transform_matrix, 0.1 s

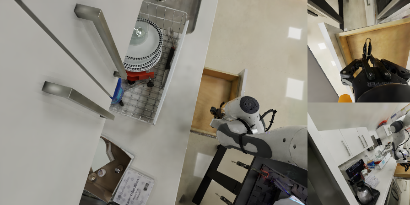R 439 -276 -45, -2 -1 -100, 100 7 -2, 24. Camera 688 9 938, 10 -18 -98, -87 -50 0
matrix: -0.069 0.997 -0.016 0.439 0.998 0.069 -0.006 -0.276 -0.004 -0.016 -1.000 -0.045; gripper: 0.024

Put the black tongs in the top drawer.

matrix: -0.094 0.996 -0.004 0.447 0.996 0.094 -0.002 -0.284 -0.001 -0.004 -1.000 -0.090; gripper: 0.000
